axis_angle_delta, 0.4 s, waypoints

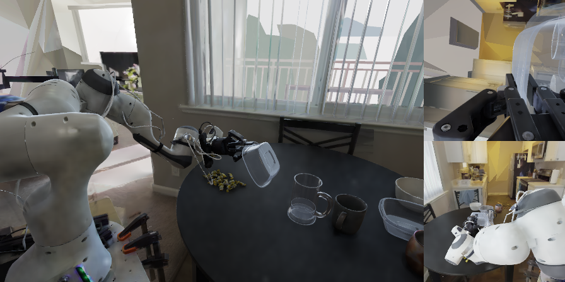R 624 79 214, 33 -90 27, 9 -25 -96, 17. Camera 46 -496 584, 52 76 -40, 82 -57 0

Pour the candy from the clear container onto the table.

position: -2.4 -0.3 0.2; rotation: 0.93 0.37 -0.01 5.3; gripper: 1.6
